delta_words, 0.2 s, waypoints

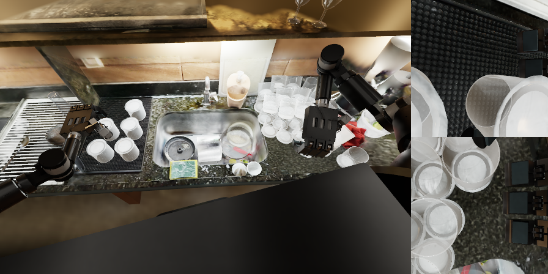R 467 649 394, 18 91 38, 74 -38 55, 33, tips -112 -66 130, -102 -103 129, -78 -122 129, -56 -142 123. L -481 703 492, 13 99 -2, -73 11 67, 56, tips -107 54 139, -134 142 132, -94 144 134, -66 157 127. Base. Head -14 57. Camera 769, 0 84 54, 100 0 0

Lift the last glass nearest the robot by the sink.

R left 4 down 10 away 2 close 1t500500500i500500500m500500500r500500500 L down 1 near 1 tipaway 0 close 2t499499500i500500501m500500501r500500500 B500500500 E501495
